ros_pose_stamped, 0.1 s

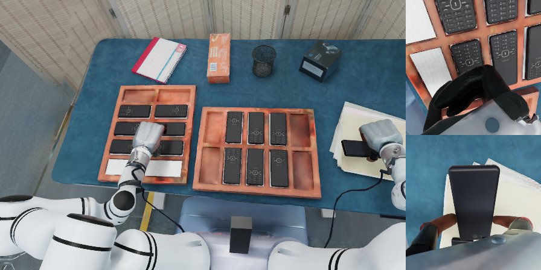R 364 -390 72, -5 -2 -100, 100 6 -5, 55, tips -6 86 129, -14 135 147, -18 83 83, -33 84 73, -48 86 62. L 355 276 85, 14 -15 -98, 97 -18 16, 66, tips 12 82 131, 27 137 147, 33 80 94, 46 78 77, 62 74 66. Camera 3 2 889, 43 15 -89, 9 -99 -12
right_pose: {position: {x: 0.3636, y: -0.3901, z: 0.0720}, orientation: {x: -0.684, y: -0.729, z: 0.023, w: 0.011}}
right_gripper: {position: 0.0545}
right_thumb: {thumb_x: -0.0059, thumb_y: 0.0860, thumb_z: 0.1294}
right_index: {index_x: -0.0136, index_y: 0.1354, index_z: 0.1468}
right_middle: {middle_x: -0.0183, middle_y: 0.0831, middle_z: 0.0833}
right_ring: {ring_x: -0.0334, ring_y: 0.0844, ring_z: 0.0726}
right_little: {little_x: -0.0476, little_y: 0.0858, little_z: 0.0621}
left_pose: {position: {x: 0.3554, y: 0.2763, z: 0.0852}, orientation: {x: 0.768, y: 0.632, z: 0.005, w: 0.102}}
left_gripper: {position: 0.0655}
left_thumb: {thumb_x: 0.0117, thumb_y: 0.0823, thumb_z: 0.1313}
left_index: {index_x: 0.0266, index_y: 0.1374, index_z: 0.1474}
left_middle: {middle_x: 0.0326, middle_y: 0.0796, middle_z: 0.0936}
left_ring: {ring_x: 0.0456, ring_y: 0.0784, ring_z: 0.0773}
left_little: {little_x: 0.0620, little_y: 0.0744, little_z: 0.0664}

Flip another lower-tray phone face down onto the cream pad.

right_pose: {position: {x: 0.3668, y: -0.4068, z: 0.0599}, orientation: {x: -0.690, y: -0.721, z: 0.052, w: -0.034}}
right_gripper: {position: 0.0319}
right_thumb: {thumb_x: -0.0059, thumb_y: 0.0858, thumb_z: 0.1296}
right_index: {index_x: -0.0136, index_y: 0.1353, index_z: 0.1468}
left_pose: {position: {x: 0.3586, y: 0.2842, z: 0.0741}, orientation: {x: 0.736, y: 0.671, z: -0.024, w: 0.089}}
left_gripper: {position: 0.0716}
left_thumb: {thumb_x: 0.0116, thumb_y: 0.0830, thumb_z: 0.1306}
left_index: {index_x: 0.0266, index_y: 0.1373, index_z: 0.1474}
